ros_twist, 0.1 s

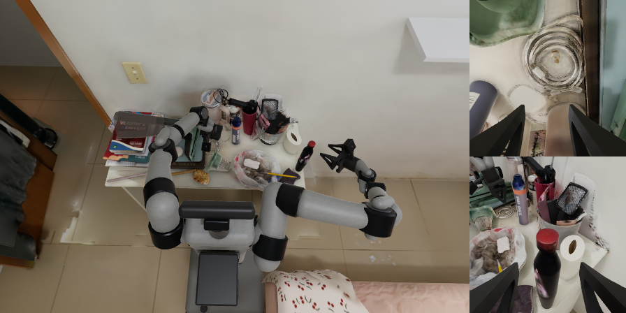R 373 -414 279, 64 71 -31, 74 -67 1, 55. L 538 80 86, 17 -7 -98, 19 98 -3, 39. Camera -176 -39 1235, 47 1 -88, 4 -100 1

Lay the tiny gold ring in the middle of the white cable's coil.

right_twist: {linear: {x: 0.000, y: 0.000, z: 0.000}, angular: {x: 0.00, y: 0.00, z: 0.00}}
right_gripper: {position: 0.055}
left_twist: {linear: {x: 0.002, y: 0.006, z: 0.000}, angular: {x: 0.00, y: 0.00, z: 0.00}}
left_gripper: {position: 0.040}
